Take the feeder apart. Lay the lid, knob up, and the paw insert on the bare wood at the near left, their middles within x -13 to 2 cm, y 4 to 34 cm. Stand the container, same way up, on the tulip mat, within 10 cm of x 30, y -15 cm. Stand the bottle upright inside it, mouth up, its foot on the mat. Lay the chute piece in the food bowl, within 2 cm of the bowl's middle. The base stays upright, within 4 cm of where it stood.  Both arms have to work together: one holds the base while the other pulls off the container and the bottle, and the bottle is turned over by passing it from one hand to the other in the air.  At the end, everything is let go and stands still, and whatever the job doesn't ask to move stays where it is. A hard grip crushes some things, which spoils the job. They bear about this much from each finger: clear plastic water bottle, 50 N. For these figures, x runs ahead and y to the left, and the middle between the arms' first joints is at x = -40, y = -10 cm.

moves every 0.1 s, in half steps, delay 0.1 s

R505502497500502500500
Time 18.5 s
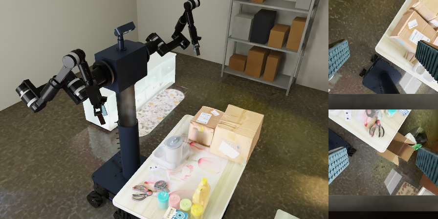C534 R432722544525596486508484402086 L569721749526596487508485402086

R520506484500510500500
R539516471500516500500
R558528461500522500500
R574544452501528502500
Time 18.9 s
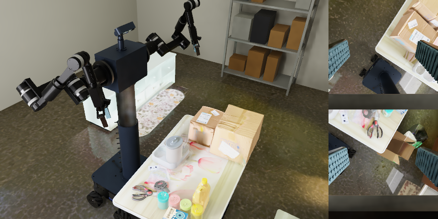C534 R437726541523596485500484401086 L569721749526596487508485402086

R587562446501532502500
R596580442499534503500
R604602444498534501500
R608624453498532501500
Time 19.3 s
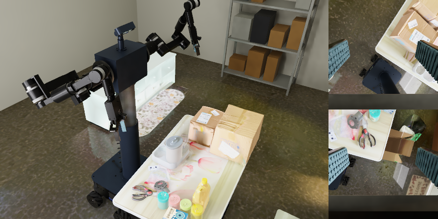C534 R457741529517597480475485404086 L569721749526596487508485402086

R607644466498530501500
R604662483499528498500
R597678500501526497500
R587688518502522496500
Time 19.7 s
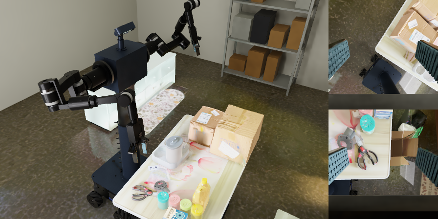C534 R479773524512596476453485413086 L569721749526596487508485402086

R575690539504518495500
R561684558507518496500
R548674571508514494500
R536658577508512494500
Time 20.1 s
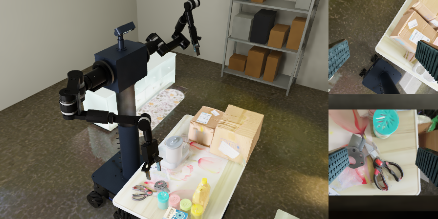C534 R494813533512597478440490421086 L569721749526596487508485402086

R523636576508510494500
R516608569507508496500
R510576554505506497500
R507542532
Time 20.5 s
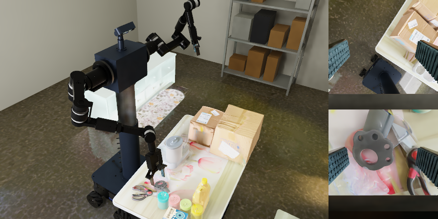C534 R498840549514598483434496425086 L569721749526596487508485402086

R504514507
R504500495
R505498494
R505498494
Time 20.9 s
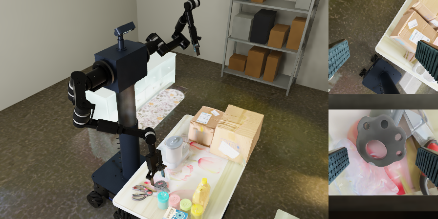C534 R498845552514598484433497425086 L569721749526596487508485402086

R505496494
R505496494
R502498496
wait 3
R505504497502502499500
R510506493
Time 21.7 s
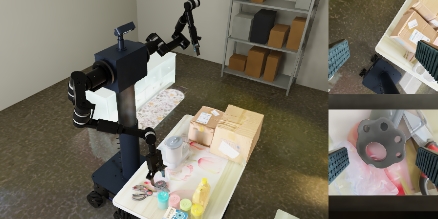C534 R499844552514598484433497426086 L569721749526596487508485402086

R508516494
R508524497
R505528497
R503526498
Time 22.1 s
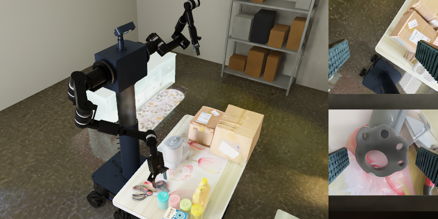C534 R501848550515598484432498427086 L569721749526596487508485402086

R502516499
R500506500500502500495
R500500500500502500495
R500500500500500500495
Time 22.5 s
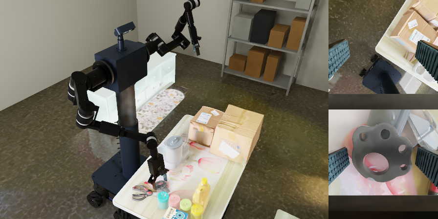C534 R501851550515598484432498427083 L569721749526596487508485402086

R500500500500500500491
R498500501500500500491
R500500500500500500491
R500500500500500500491
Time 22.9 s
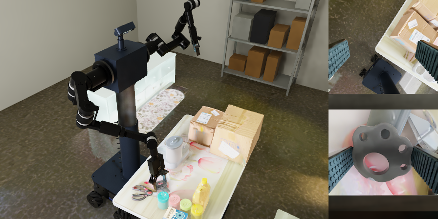C534 R501850550515598484432498427074 L569721749526596487508485402086

R498500501500500500495
R500500500500500500495
R500488500500500500495
R500476500500500500506
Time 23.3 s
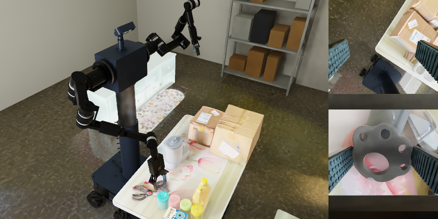C534 R501850550515598484432498427073 L569721749526596487508485402086

R502472499
R500472500
R500476490
R501480480
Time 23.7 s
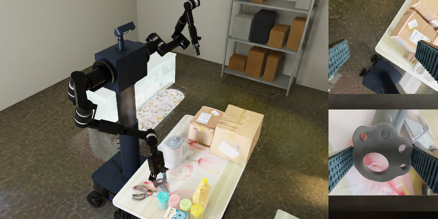C534 R501845550515598484432498427073 L569721749526596487508485402086

R503480479
R502482482
R500490490
R501498497
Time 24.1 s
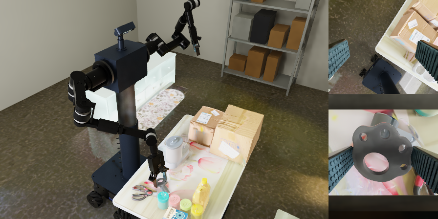C534 R501841547515598484432498427073 L569721749526596487508485402086

hold
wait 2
R513488508
R546456532504500495500
R584412566508498490500
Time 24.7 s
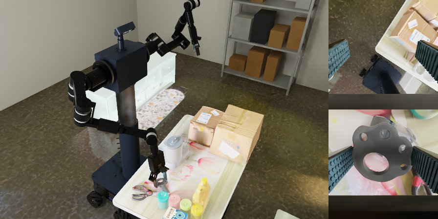C534 R503839547515598484431499427073 L569721749526596487508485402086

R610368597509496489500
R619334629511494488500
R612308658511492488500
R589294681509488489500
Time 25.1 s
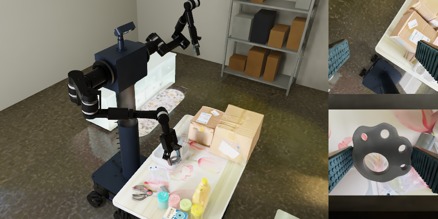C534 R526809571523597493434510426073 L569721749526596487508485402086

R556296694505484494500
R520310697501482497500
R487334690497480499500
R460366672494482502500
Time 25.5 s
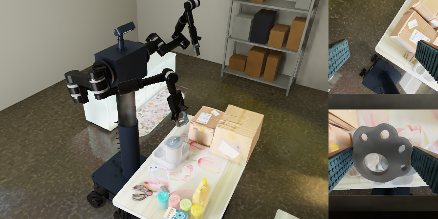C534 R535768611527596499443515419073 L569721749526596487508485402086

R446398645491486504500
R443428616489488505500
R451454581489490502500
R471476546494494502500
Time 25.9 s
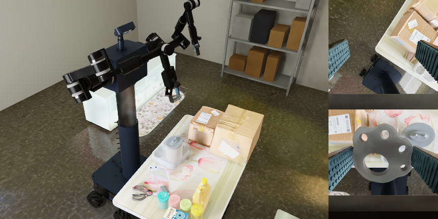C534 R524748640524597495451508413073 L569721749526596487508485402086

R490492517
R498498504
hold
hold
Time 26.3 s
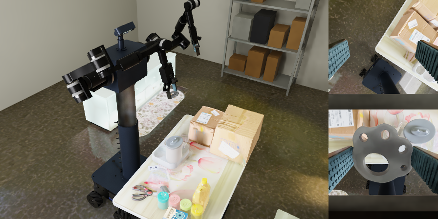C534 R521746644524597494453506412073 L569721749526596487508485402086

hold
R504508499
R518530502502498499500
R532560505504496499500
R543590510507494500500
R547616516507492500500
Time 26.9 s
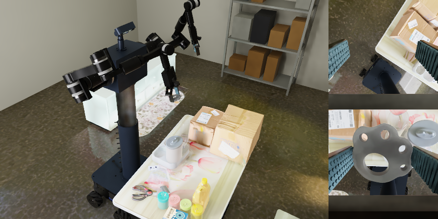C534 R527755644525597497454509412073 L569721749526596487508485402086

R545638523508490502500
R537656533510488500500
R525666544510488500500
R510668554510486500500
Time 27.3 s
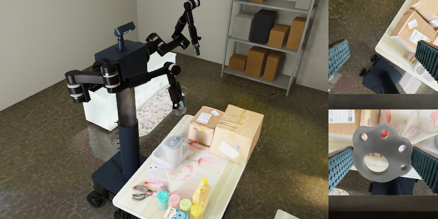C534 R536785650525597505461514409073 L569721749526596487508485402086

R493666565510486500500
R481658571510486500500
R471640575509486499500
R465618572509486499500
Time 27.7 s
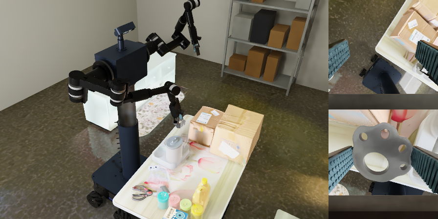C534 R535819663525596514471521407073 L569721749526596487508485402086

R464594565507488500500
R470568549504492499500
R481538532504496499500
R493514512
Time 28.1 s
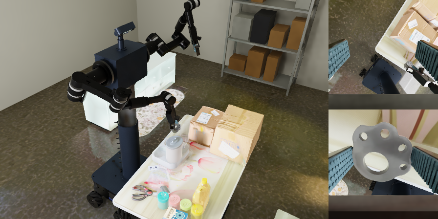C534 R529837675524595520479526406073 L569721749526596487508485402086

R498504501
hold
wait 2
R502512503
R503522505
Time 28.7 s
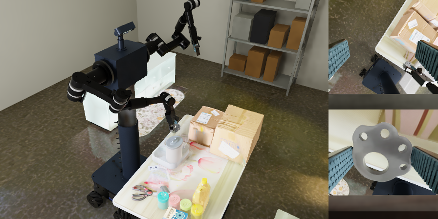C534 R528838676524595521479526406073 L569721749526596487508485402086

R503526505
R504526507
R504524507
R503520505
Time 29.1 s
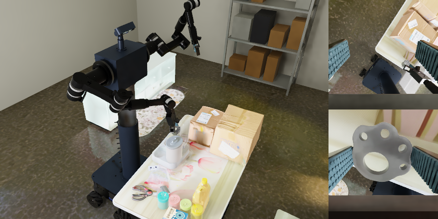C534 R530844677524595521479526406073 L569721749526596487508485402086

R502518503
R502518503
R502514503
R499506503498500501514
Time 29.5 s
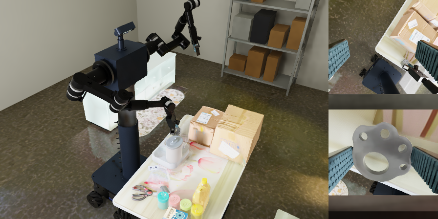C534 R530848678525594522479527406073 L569721749526596487508485402086

R501502502498500501510
R501500502498498501508
hold
hold
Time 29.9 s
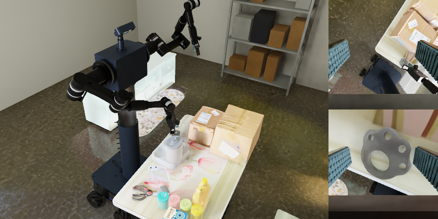C534 R530848678525594522480527406081 L569721749526596487508485402086

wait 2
R501488502
R500478500
R502474499
R502472499498500501495
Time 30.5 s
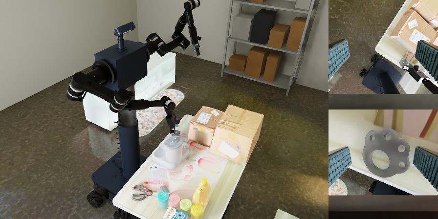C534 R530845678525595521480526406081 L569721749526596487508485402086

R500470500500500500495
R500484500500500500495
R500496500500500500491
R501500502500500500491
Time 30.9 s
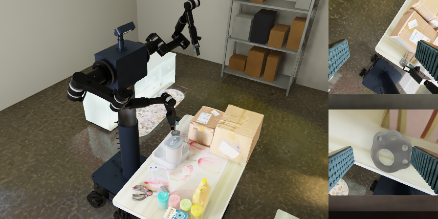C534 R530841679524595521480526406075 L569721749526596487508485402086

R501500502500500500491
R500500500500500500491
R500500500500500500491
R500500500500500500491
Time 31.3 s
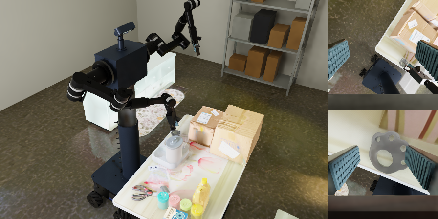C534 R530841678524595521480526406059 L569721749526596487508485402086

R500500500500500500491
R500500500500500500492
R500500500500500500494
hold
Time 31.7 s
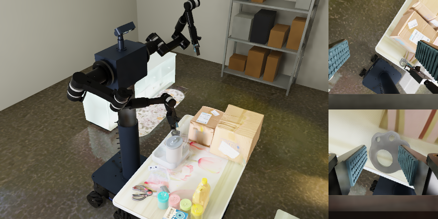C534 R530841678524595521480526406044 L569721749526596487508485402086

hold
R498498494
R492494481497502499500
R486488466493506500500
R482482449490508500500
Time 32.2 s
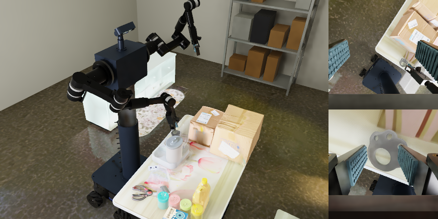C534 R529840676525595520478525406044 L569721749526596487508485402086

R478474435489508498500
R474468426487510495500
R474464423486512493500
R474462423486512493500
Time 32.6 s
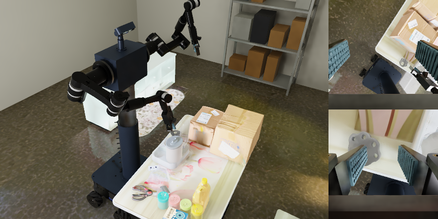C534 R523834663528596509471517406044 L569721749526596487508485402086

R475462428487512492500
R477464438490510492500
R482472452494508495500
R490482471495504496500
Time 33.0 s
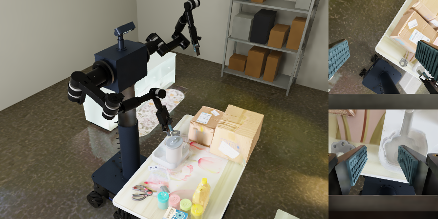C534 R518826649533594499464511407044 L569721749526596487508485402086

R497494488
hold
hold
hold
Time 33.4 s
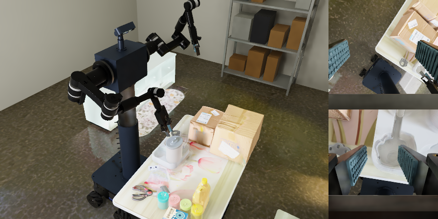C534 R517824646534594497463510408044 L569721749526596487508485402086

hold
R497506488499502498500
R482520452495506496500
R463536409489512495500
R442546380486516493500
R427542371483516490500
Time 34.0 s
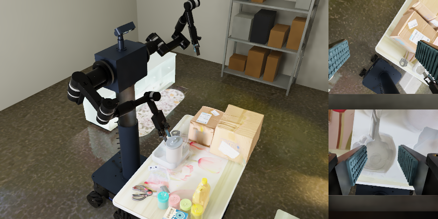C534 R512829633538592489458507410044 L569721749526596487508485402086

R419532376485516488500
R420520392486514490500
R433508420487512492500
R457502452492508496500
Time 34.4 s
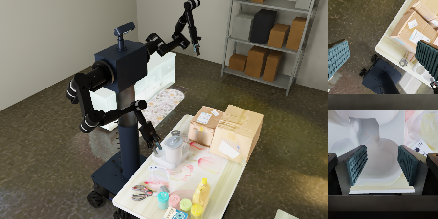C534 R496834609543587475448501414044 L569721749526596487508485402086

R480502482
R495502496
hold
hold
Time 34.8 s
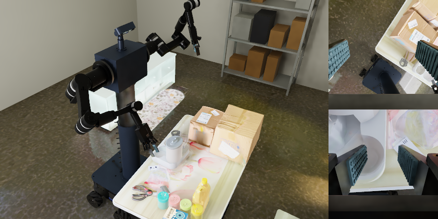C534 R492835605544585472446499416044 L569721749526596487508485402086

hold
L501498494
L507496478500496500500
L511494456501492497500
L513494433499490496500
L513498412498490497500
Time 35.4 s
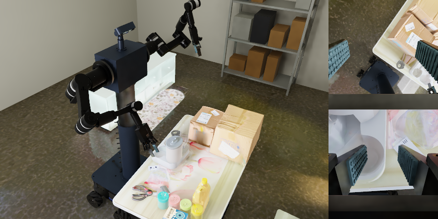C534 R492835605544585472446499416044 L571720742528595488513484402086

L508504391499490498500
L497512371497488499500
L483522357496488501500
L467536348495490503500
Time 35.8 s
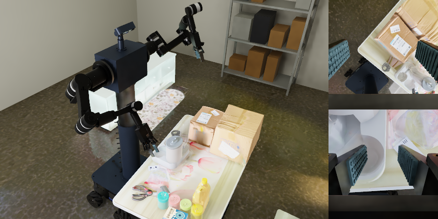C534 R492835605544585472446499416044 L572722717530595488523481405086

L451548345493490504500
L433558347493490507500
L417566353492492510500
L407570367493494512500
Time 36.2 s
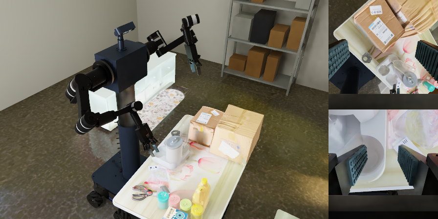C534 R492835605544585472446499416044 L560732684527595485533476409086

L403568385495494513500
L403564404496494512500
L413554426498496511500
L432540450497498509500
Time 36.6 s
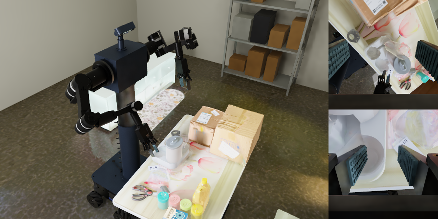C534 R492835605544585472446499416044 L540746660519597482541476412086

L459524472
L486508490
hold
hold
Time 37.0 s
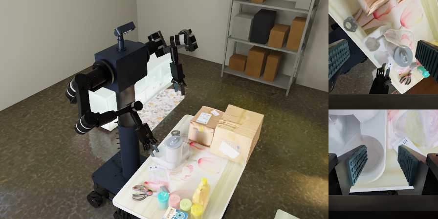C534 R492835605544585472446499416044 L533751655516597481542476412086

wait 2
L502512484499496503500
L504544442495484506500
L501586395488472508500
L491624366488466511500
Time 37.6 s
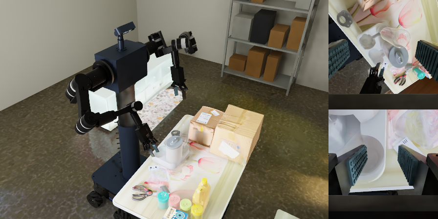C534 R492835605544585472446499416044 L534757646514597479551475418086

L473652357487462513500
L448662366486464515500
L433650391487468513500
L433620422491476511500
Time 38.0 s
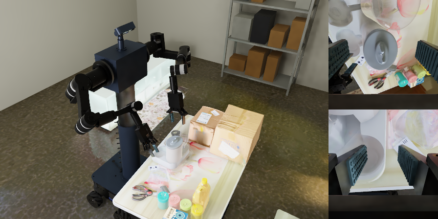C534 R492835605544585472446499416044 L528789617512595472575473439086

L451572456495488506500
L477528484
L495506496
hold
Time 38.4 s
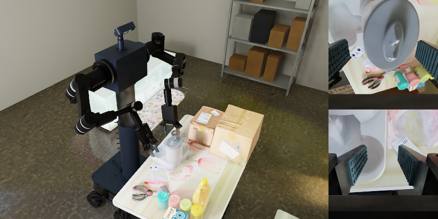C534 R492835605544585472446499416044 L520802608510595470581474447086

hold
hold
R498510501 L495502496500500500494
R497518502 L487506492500502500494
R503522498 L492514491500502500495
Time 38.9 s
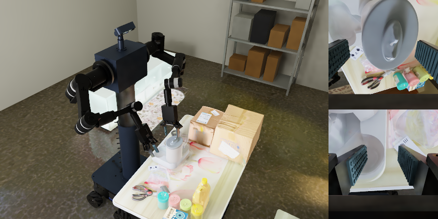C534 R492836605544585472446499416044 L519802608511595470581474447083

R510524493 L500518493
R510522493 L501518494
R508518494 L499518496
R508516494 L501516494
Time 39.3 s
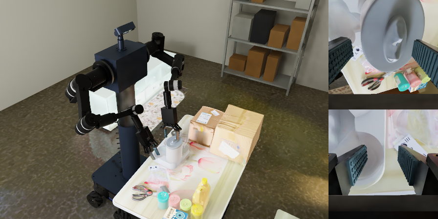C534 R494841603543585472446500416044 L519806606510595470581474447079

R508516494 L501514494
R508512497 L501510497
R503506501500500500492 L500504500500500500492
R500500500500500500492 L500500500500500500492
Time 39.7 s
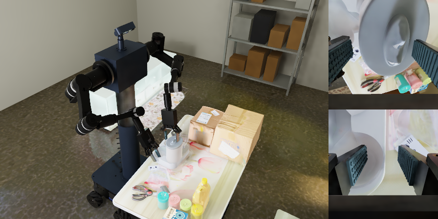C534 R495843602543585472446500416043 L519808606510595470581474447078

R500500500500500500484 L500500500500500500484
R500500500500500500484 L498500501500500500484
R500500500500500500484 L500500500500500500484
R500500500500500500487 L500500500500500500484
